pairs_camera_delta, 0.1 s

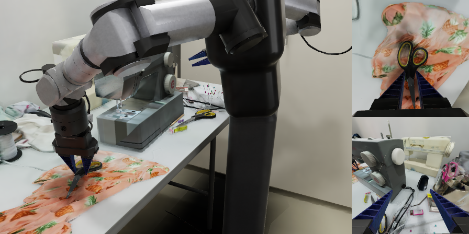R 70 -237 1573, -96 30 2, -10 -38 92, 103. L -270 152 1048, 1 79 62, 99 7 -11, 32. Camera 586, 0 -92 -39

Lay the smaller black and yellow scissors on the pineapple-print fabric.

L: position x=+0 y=+4 z=+0 rotation rx=-0.1 ry=+0.0 rz=+0.0 grip=+13
